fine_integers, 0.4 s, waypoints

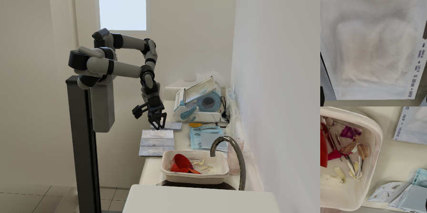R 335 -317 223, 25 7 -97, -25 97 1, 89. L 292 1 70, 27 2 -96, -6 100 0, 82. Camera 463 -1760 829, -8 94 -34, 100 9 0
33531,-31744,22285,-3609,28572,587,8895,29247,70,7022,-793,28683,147,8221

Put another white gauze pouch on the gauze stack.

33521,-31715,22281,-3610,28574,596,8885,29267,-289,3048,-864,28803,20,8306
